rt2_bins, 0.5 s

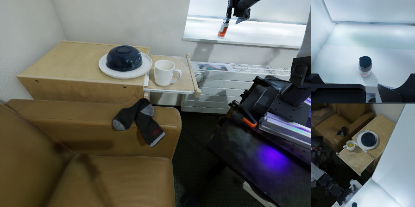R 427 -402 152, 59 -54 -60, -67 -74 0, 70. Camera 92 573 390, 46 -51 -72, -70 -71 6

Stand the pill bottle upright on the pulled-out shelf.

0 129 129 128 127 128 128 8
